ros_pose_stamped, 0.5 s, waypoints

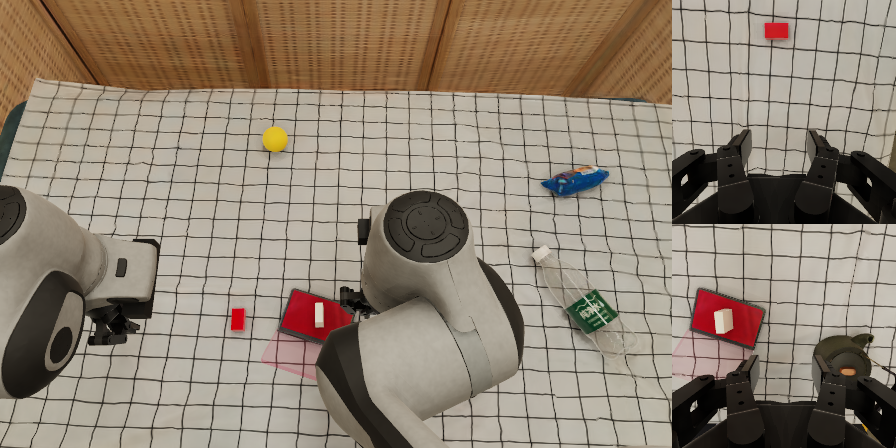R 377 -72 174, 0 0 -100, 4 -100 0, 47. L 373 294 172, 0 1 -100, -100 -4 0, 51. Camera 231 -1 870, 37 1 -93, 3 -100 0
right_pose: {position: {x: 0.3769, y: -0.0723, z: 0.1740}, orientation: {x: 1.000, y: 0.020, z: -0.002, w: 0.001}}
right_gripper: {position: 0.0471}
left_pose: {position: {x: 0.3730, y: 0.2940, z: 0.1724}, orientation: {x: -0.721, y: 0.693, z: 0.004, w: 0.001}}
left_gripper: {position: 0.0507}

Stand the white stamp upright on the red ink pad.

right_pose: {position: {x: 0.3780, y: -0.0698, z: 0.1736}, orientation: {x: 1.000, y: 0.017, z: 0.000, w: -0.003}}
right_gripper: {position: 0.0465}
left_pose: {position: {x: 0.3730, y: 0.2936, z: 0.1723}, orientation: {x: -0.721, y: 0.693, z: -0.003, w: -0.001}}
left_gripper: {position: 0.0512}
